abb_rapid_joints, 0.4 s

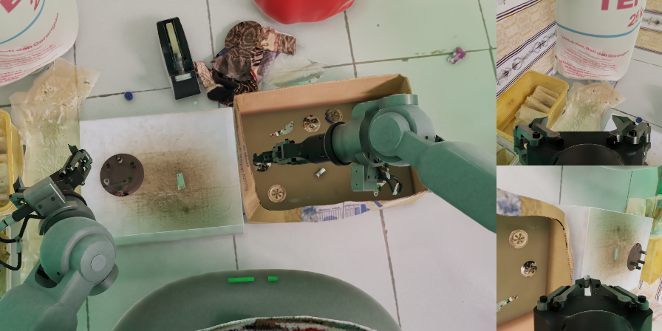R joints -19 50 -48 80 -76 36 0, 414 1 163, 4 71 -70, -20 69 69, 8. L joints 82 -57 -16 -116 -60 13 -64, 385 369 230, 60 43 -67, 59 -81 0, 96. Camera 114 15 1253, 26 1 -97, 2 -100 0
T_ROB_R: MoveAbsJ [-18.7,50.0,-47.8,79.6,-75.5,36.3,0.3], vmax, fine, tool0;
T_ROB_R: g_MoveTo 7.7;
T_ROB_L: MoveAbsJ [82.4,-57.0,-15.6,-115.8,-60.4,13.1,-63.8], vmax, fine, tool0;
T_ROB_L: g_MoveTo 96.0;

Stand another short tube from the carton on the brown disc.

T_ROB_R: MoveAbsJ [-17.7,54.7,-50.0,76.7,-58.7,35.7,-5.3], vmax, fine, tool0;
T_ROB_R: g_MoveTo 0.0;
T_ROB_L: g_MoveTo 96.5;
